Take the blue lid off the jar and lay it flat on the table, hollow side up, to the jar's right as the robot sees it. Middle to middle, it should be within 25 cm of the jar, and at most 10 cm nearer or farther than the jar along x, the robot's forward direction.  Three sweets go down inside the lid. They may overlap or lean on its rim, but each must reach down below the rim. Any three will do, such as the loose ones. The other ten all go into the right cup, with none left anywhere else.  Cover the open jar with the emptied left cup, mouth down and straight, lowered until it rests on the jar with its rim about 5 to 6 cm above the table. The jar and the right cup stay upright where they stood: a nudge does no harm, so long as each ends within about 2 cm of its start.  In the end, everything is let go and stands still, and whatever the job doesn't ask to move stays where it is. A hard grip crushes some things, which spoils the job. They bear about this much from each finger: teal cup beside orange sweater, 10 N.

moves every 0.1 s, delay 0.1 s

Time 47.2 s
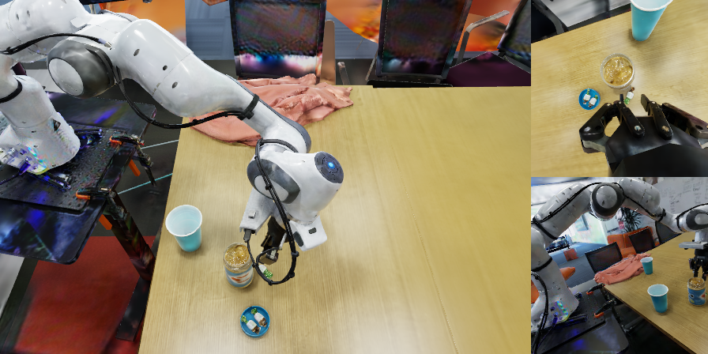C551 R499710361463593497522512597042e425597409

R501502501
R501502500
R502501499
R502501499
R502501499
R502501499
R502501499
R502510499
R502519499
R502534499
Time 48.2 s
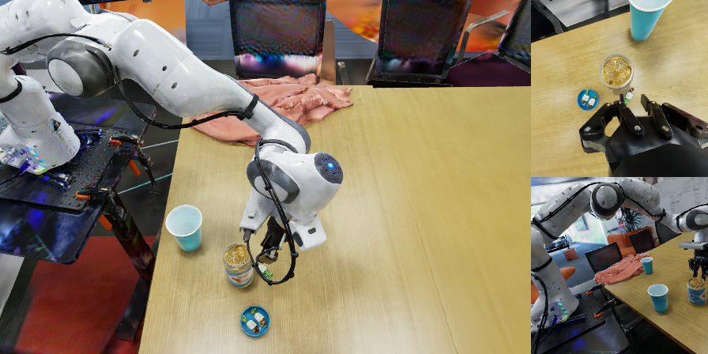C551 R499711362463593498522511597042e424598409

R503547499
R506553497
R509553496
R510543496499499497500
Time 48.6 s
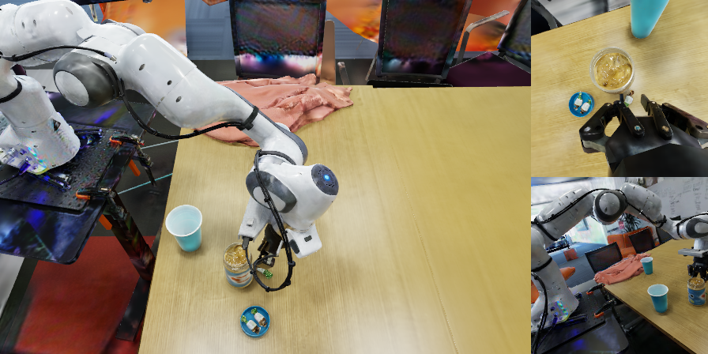C551 R497721363462592499521510597042e425604408

R511533496499500497500
R511521496499500497500
R512512496498500497500
R511508496499500497500
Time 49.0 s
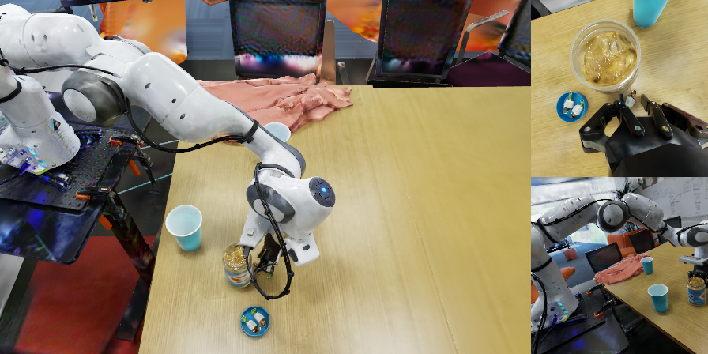C551 R497729362462592498521510597042e425612408

R509506497
R508506498499500498460
R507506498499500498460
R506506499499500498461
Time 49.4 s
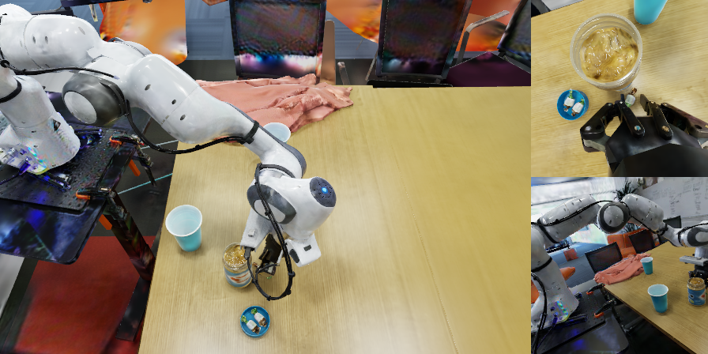C551 R498729362463593498521510597034e425613407

R504506499499500499470
R503504499499501499479
R501504499500501499487
R501499501
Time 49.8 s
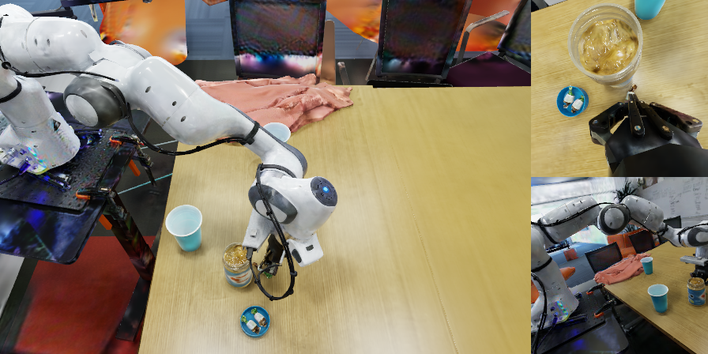C551 R500729361464593497520511597001e425614407

R503492502
R509472495500502500500
R514451488500503499500
R509443469499512494500
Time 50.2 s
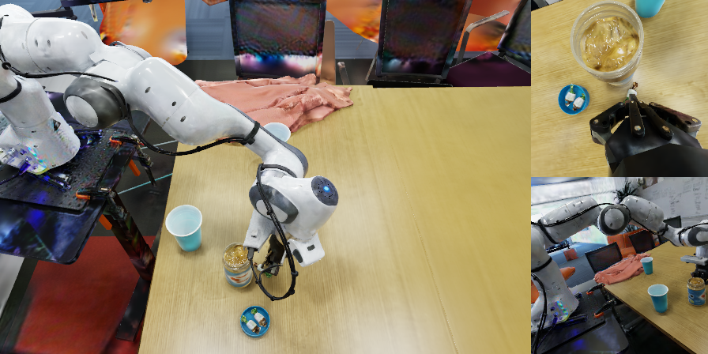C551 R501728361465594497521511597000e425614407

R502444453498520490500
R489459438498527487500
R481475431499530485500
R473495438499532484500
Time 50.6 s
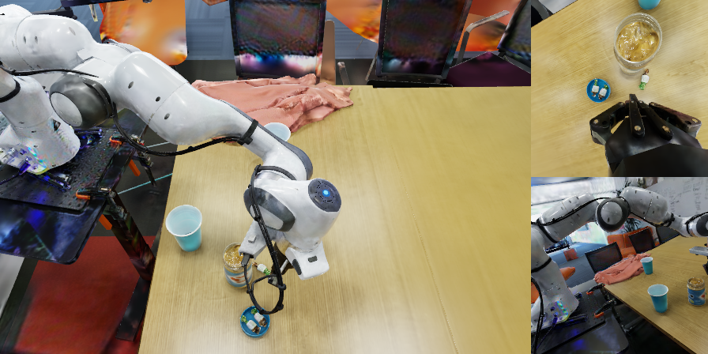C551 R505716345477597498539511591000e422610401

R469508448498532483500
R472516468498530485500
R475519486498528487500
R481512501500519492500
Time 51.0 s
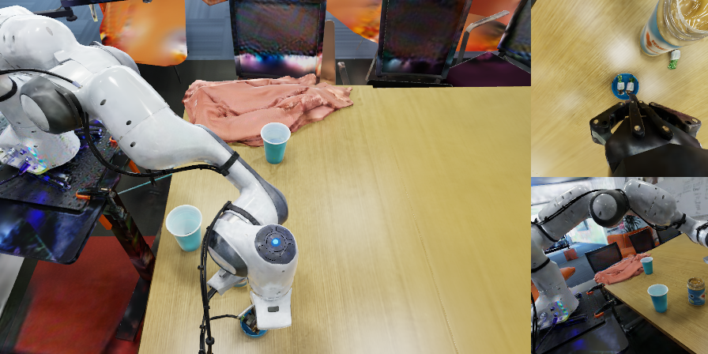C551 R499722325496600500567503574000e417605392

R486505508501511496500
R490495511501506499500
R493488510501503500500
R494486510
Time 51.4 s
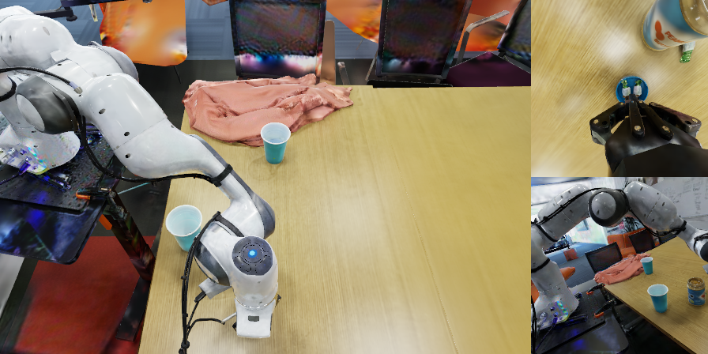C551 R497728324501600499575500566000e417605391

R494486510
R493486510
R493487510
R492489510
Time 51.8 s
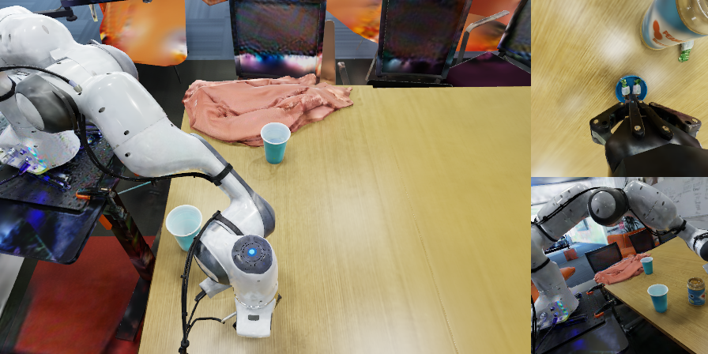C551 R497727324502600498575500566000e417603392

R490493509502501502500
R488500507502501502500
R487506506502501502500
R489509504
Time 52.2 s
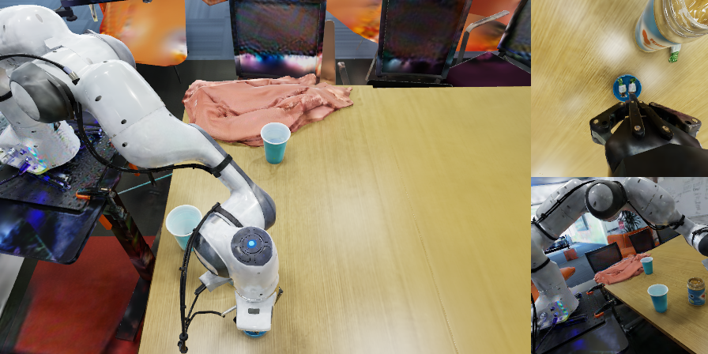C551 R497723325502600499576499565000e417599393

R494507501
R499504499
R502501497
R503500497
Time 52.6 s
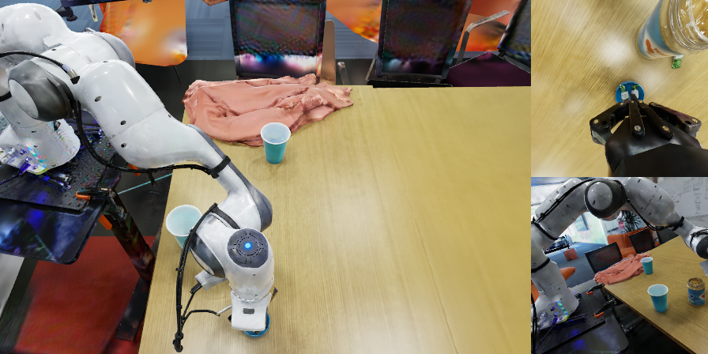C551 R495724327501600500576499565000e417598393

R503500497
R502500497
R502500497
R502500498
R502500498
R501500498
R501501498
hold
R500502500
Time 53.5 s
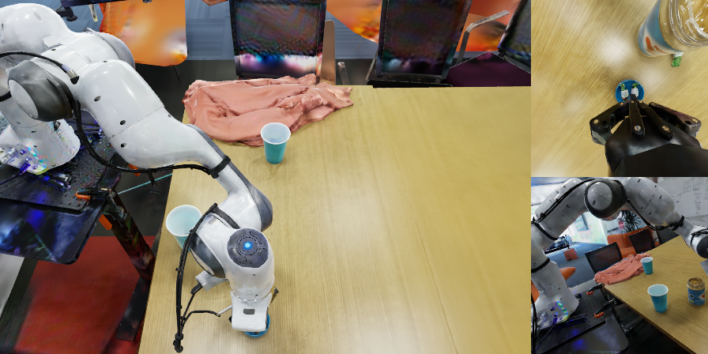C551 R495724326501600500576499564000e416598392

R500502500
R500502501
R500502501
R500502500
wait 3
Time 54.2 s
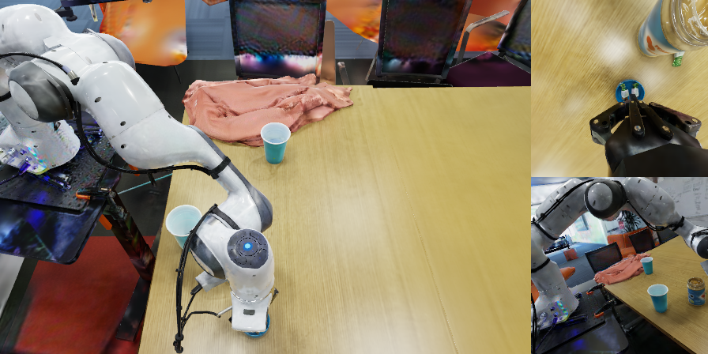C551 R495724326501600500576499565000e417599392

hold
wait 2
R501488503501499502500
R503476506501497502500
R512466526503488507540
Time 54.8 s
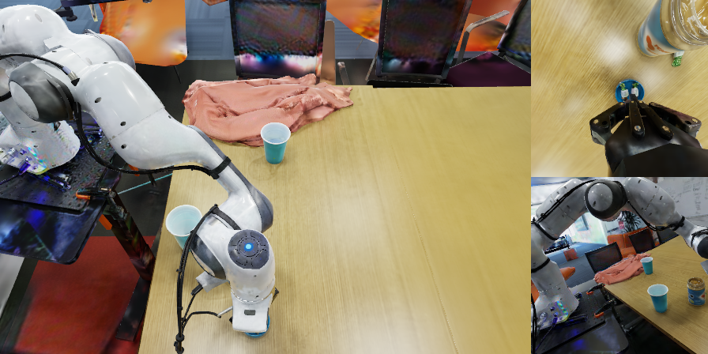C551 R496724326501600500576499565000e417599393

R518458546505479511540
R519465567505471515539
R517475578505467517530
R505491576505466518522
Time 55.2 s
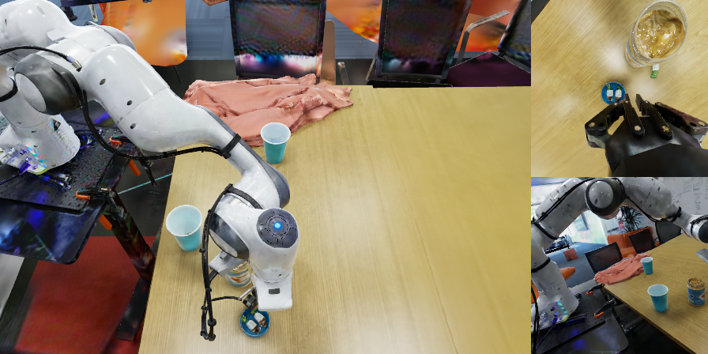C551 R501715339491599506561501579023e419597397

R495503570505466518514
R489510546504471515505
R488514527503477511500
R491511509501486507500
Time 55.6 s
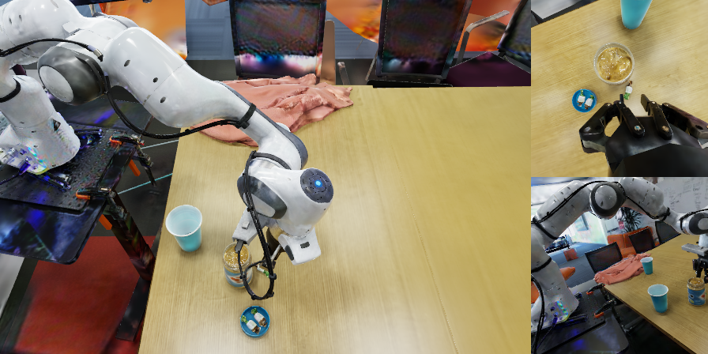C551 R501714361472596507532502595042e423598405

R495507499500492504500
R498502496499496502500
R500499496498498501500
R500498496
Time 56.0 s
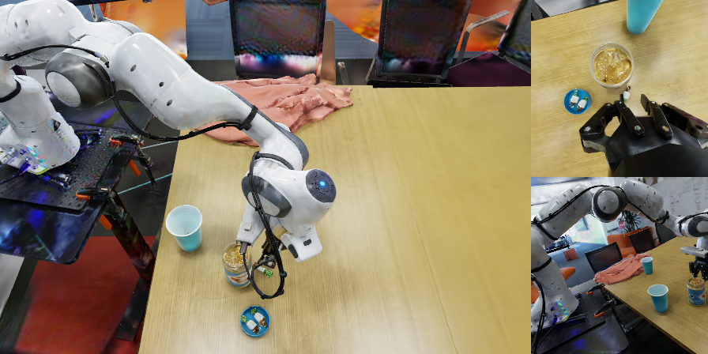C551 R499717363468595507524501597041e424601406

R500498496
R500499498
hold
hold
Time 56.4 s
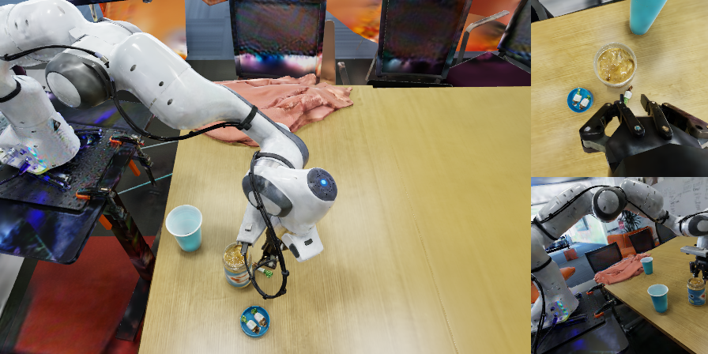C551 R499716362468594505522503597041e424601406

hold
hold
hold
hold
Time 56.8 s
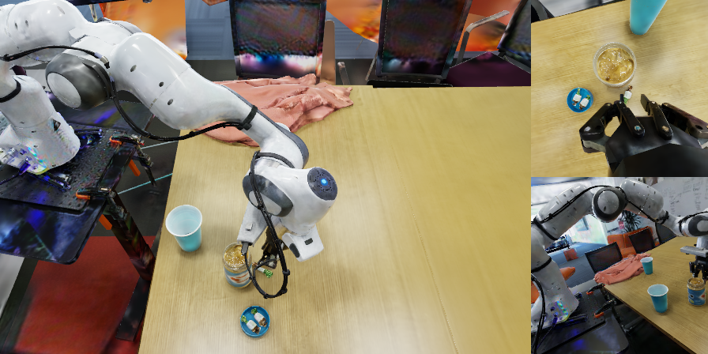C551 R499717362467594505522503597041e424601406

hold
R499507500
R499513500
R499525500
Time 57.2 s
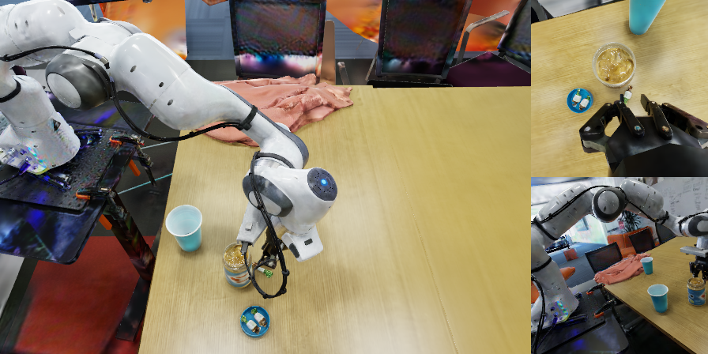C551 R499717362467594505523503597041e424601405

R500534499
R501537498
R504538497
R506530497
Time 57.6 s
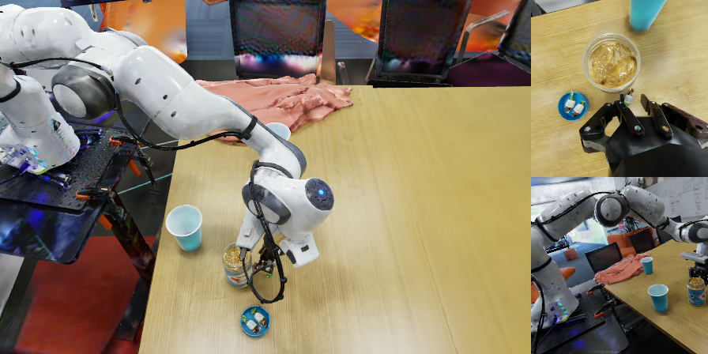C551 R497725363465594506523503597041e424607405

R508522497499499497500
R509512497499499497500
R509506497499499497500
R508502497499499497500
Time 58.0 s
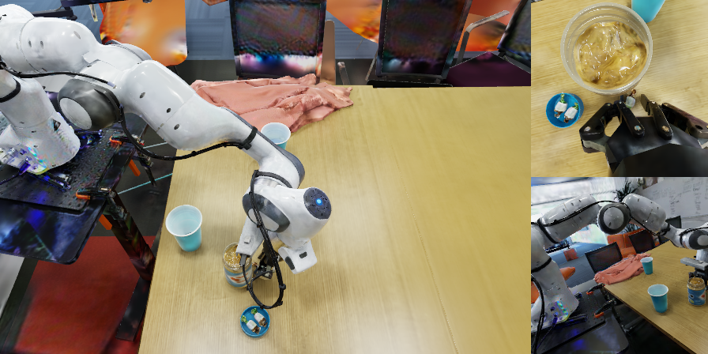C551 R497731363465594506523503597041e424613405

R507501497
R505502497
R504502498
R503503499
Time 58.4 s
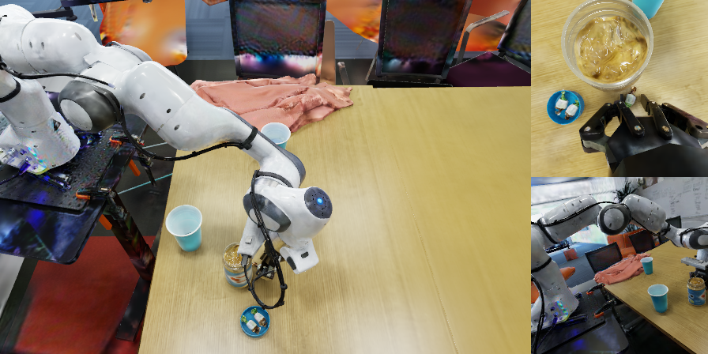C551 R498731362467594505523503597041e424614405

R501502499
hold
hold
hold
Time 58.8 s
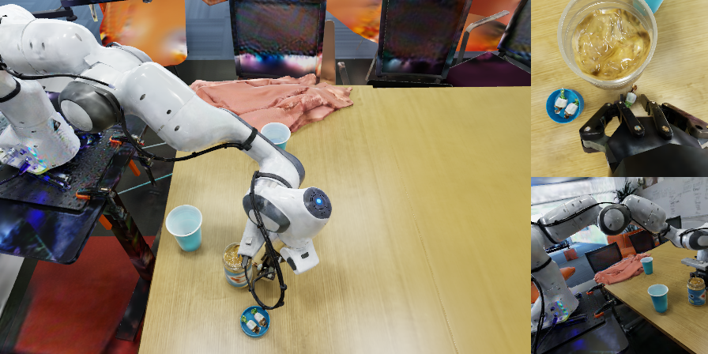C551 R499732362468594505523503597041e424614405

hold
R499499500500500500460
R499499500500500500460
R499499500500500500462
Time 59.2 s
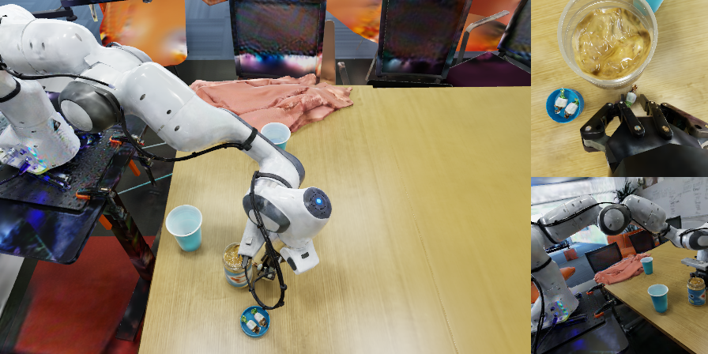C551 R499732362468595504523503597033e424614405

R499499501500500500470
R499499501500500501479
R498499501500500501480
R498499501500500501480
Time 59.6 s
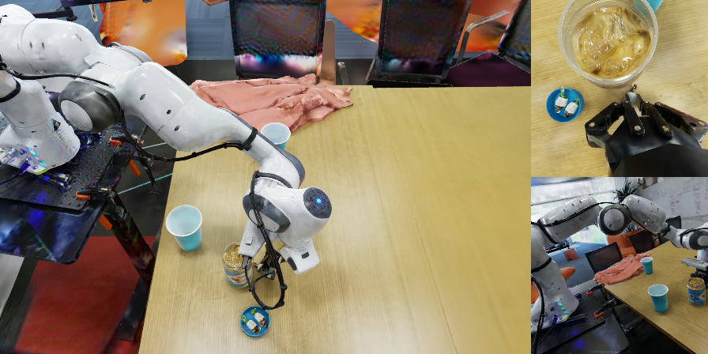C551 R499732362468595504523503597019e424614405

hold
R501494501
R503488502
R509466495500501500490
R515445489500502500490
R512437469498511496490
R505439451496520492490
R493460436495528488490
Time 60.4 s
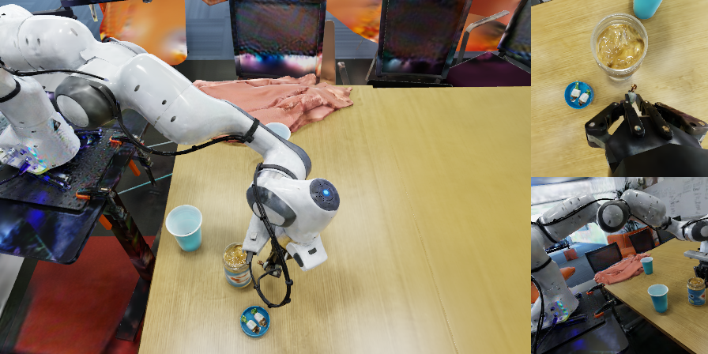C551 R504720357471596503526505596019e423610403

R484481429496532486490
R477504436495534485490
R475519445495534485490
R479528466495532486490
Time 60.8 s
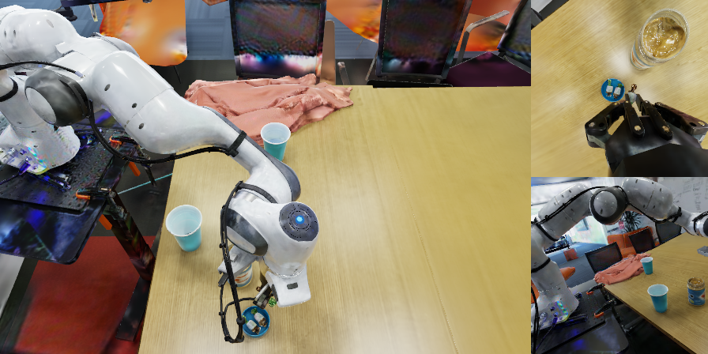C551 R501715334487599503553504585019e419603395

R484531482495530487490
R490523496497521492490
R493514503499514496490
R497503504500508498490
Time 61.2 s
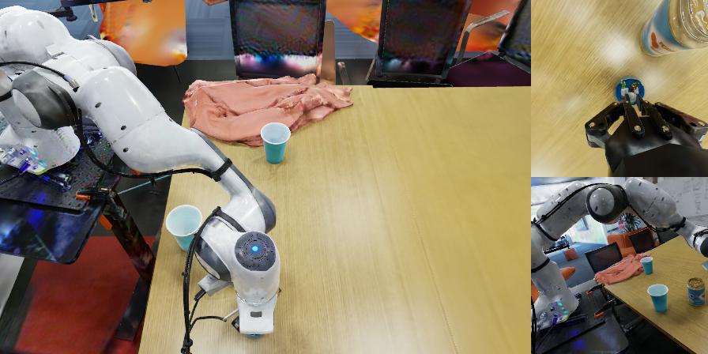C551 R496725325499600500572501569019e416602392

R500497503500506499490
R501495503500504499490
R501495503500504499490
R501495503500504499490
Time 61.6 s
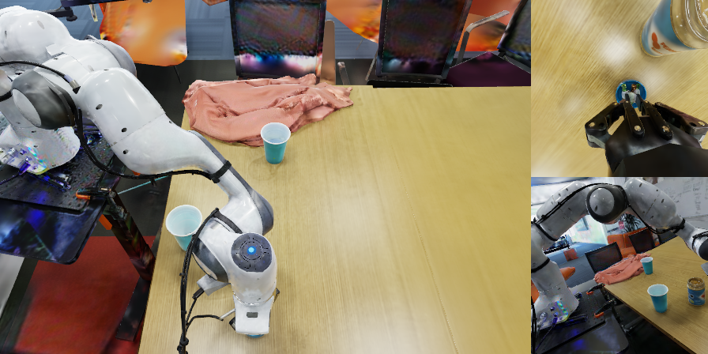C551 R495727326500600500574500567019e416602392

R501495503500503499490
R500496503
R499496502
R498498501
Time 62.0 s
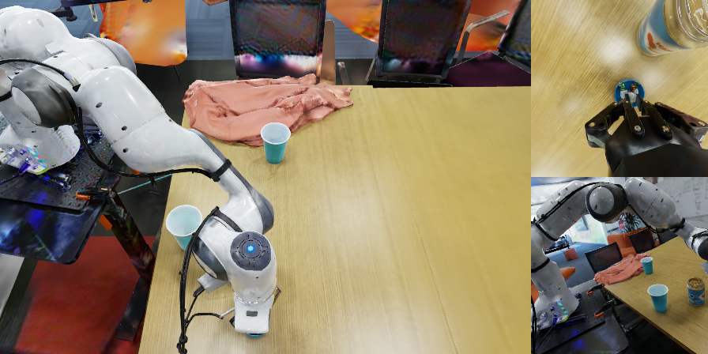C551 R496726326501600500576499565019e417601392

hold
hold
hold
hold
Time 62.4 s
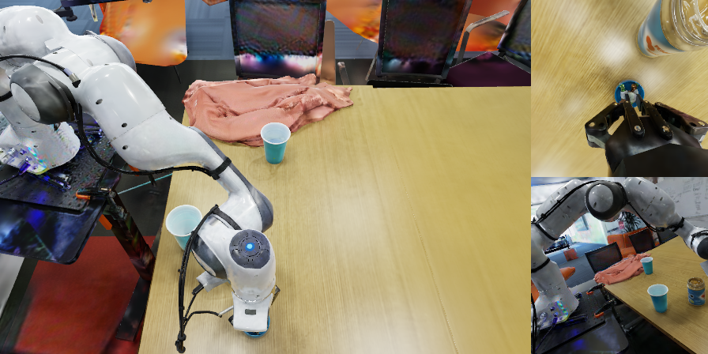C551 R495725326501600500576500565019e417599392

hold
hold
R501500500500500500514
R501500500500500500510
R501500499500500500510
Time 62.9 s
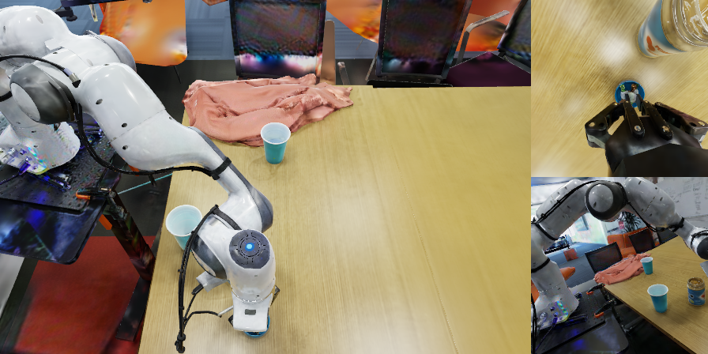C551 R495725326501600500576500565022e417599392

hold
R501493499
R501486499
R501463512
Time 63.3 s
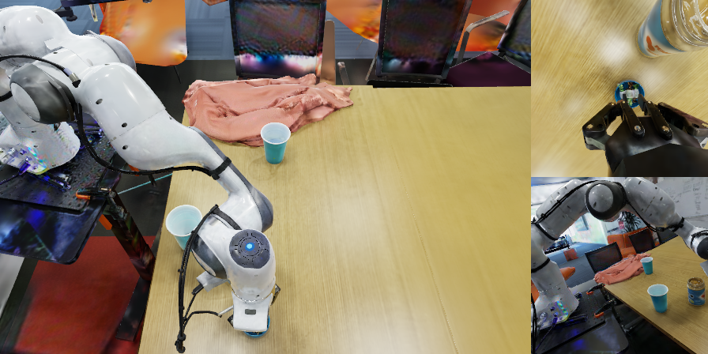C551 R495725326501600500576500565029e417598393

R499442526
R496431549503502501500
R492428567505505502500
R486433580512513505500
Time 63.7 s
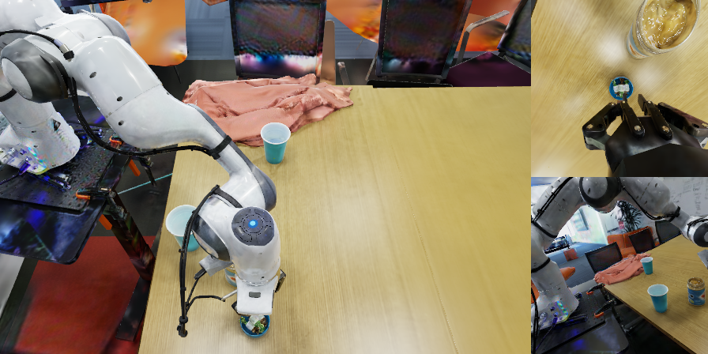C551 R499711332503600499576498564029e416588397

R481439587518520508500
R479452591523526510540
R481464592526530510540
R484480596528532510539
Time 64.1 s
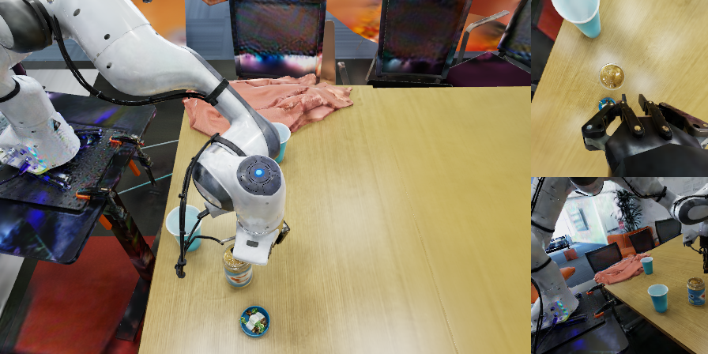C551 R498694357499599516588493547037e413571405

R487490598529533510530
R488495599529533511522
R490496599529533511514
R491494599529533506505
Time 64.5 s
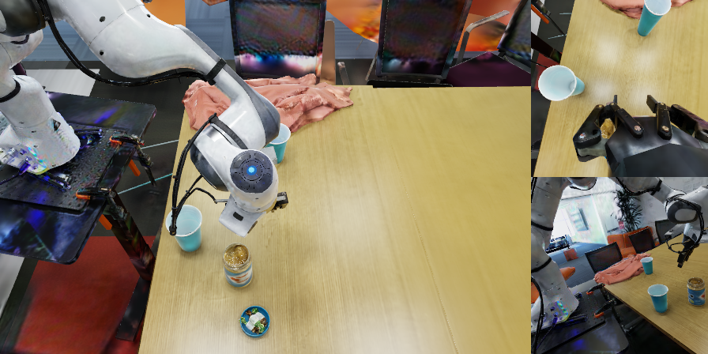C551 R496692385502590543599493512069e410565408

R492492598529533501500
R492498595528533495500
R490504590526534492500
R489518585524533489500
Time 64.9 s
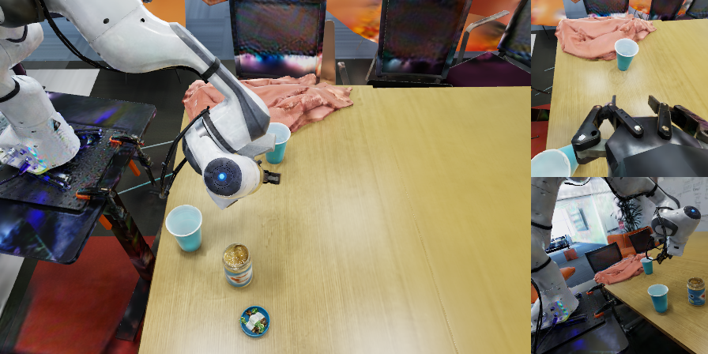C551 R497692416521573565597495474071e408561410

R489530580523533488500
R492538573523532487508
R498545568523532486508
R507547552520529487506
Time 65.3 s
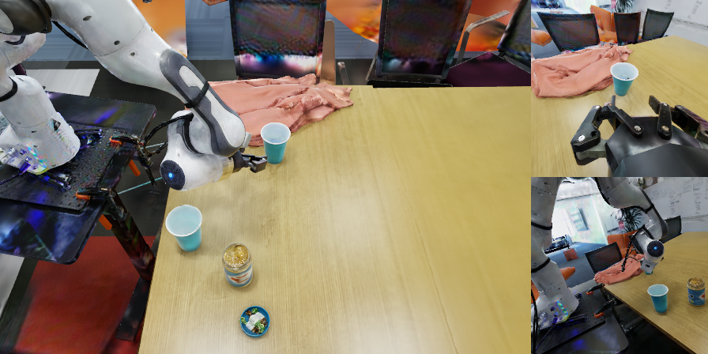C551 R494701441553551568580495441077e409563407

R515545539519525488500
R520534523513517490500
R524524511509511491500
R525511503505506493500
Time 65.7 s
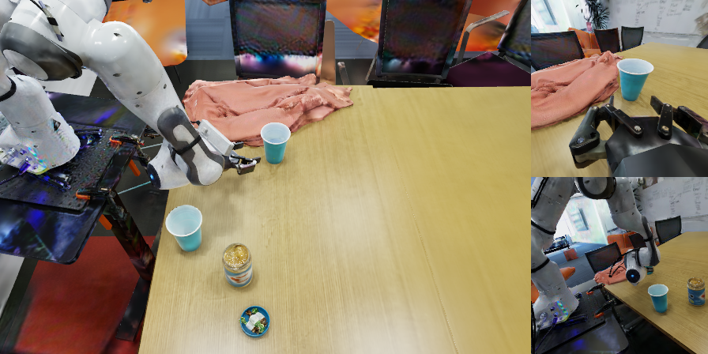C551 R492715455571537560564501423079e415577402

R524501500503504494500
R521495499502502495500
R517493500502502495500
R515494501502502496500
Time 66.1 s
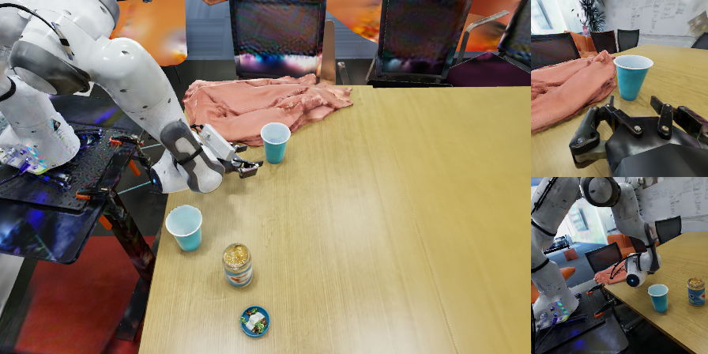C551 R495718455573535559562501422079e416583400

R513494501502501496500
R511496500501501496500
R507499500
R503501500
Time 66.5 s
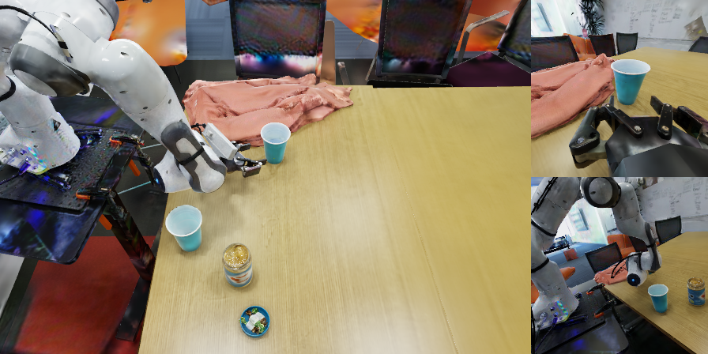C551 R498716455575532558561500421079e416583399

hold
hold
hold
hold
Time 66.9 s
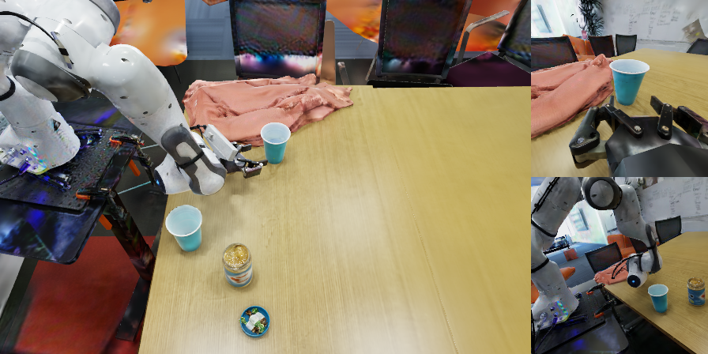C551 R498716455576531558561500421079e416585398

hold
R503503504500500501507
R506507507500500501507
R513514512500500501505
R517521516
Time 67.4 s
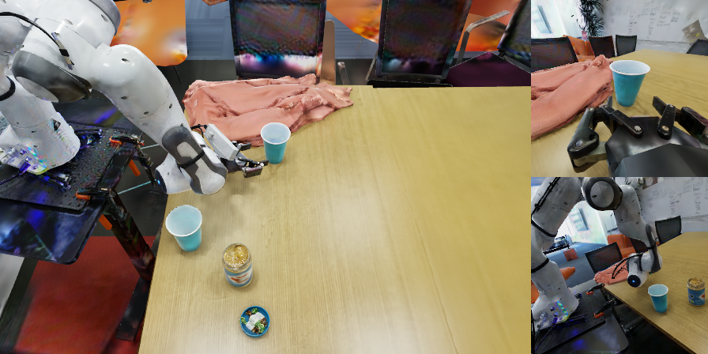C551 R499716456576530558561500421086e417586399

R522524520
R525524523
R526520523
R526517522498499503500
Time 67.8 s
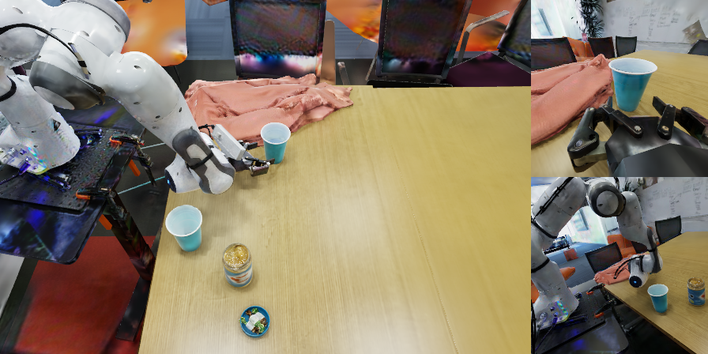C551 R505720461576528558561500421086e420591401

R523513518498500503500
R520511515498500503500
R515510510499500503500
R511510507499500504500
